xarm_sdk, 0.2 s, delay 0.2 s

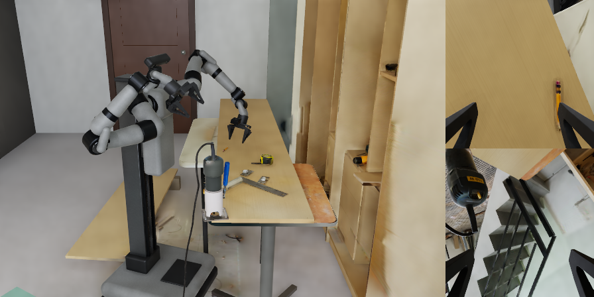R 283 -245 396, 77 4 -64, 29 87 40, 89. L 262 352 76, -16 -37 -91, -99 11 13, 76. Camera 908 -1659 795, -32 88 -34, 94 34 0
right.set_servo_cartesian([282.5, -244.7, 395.6, 148.2, 40.9, 139.5])
right.set_gripper_position(842)
left.set_servo_cartesian([262.1, 352.3, 75.8, 172.0, -22.6, -93.3])
left.set_gripper_position(715)

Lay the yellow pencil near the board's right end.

right.set_gripper_position(841)
left.set_servo_cartesian([196.0, 385.8, 45.9, 179.6, -28.6, -92.5])
left.set_gripper_position(724)
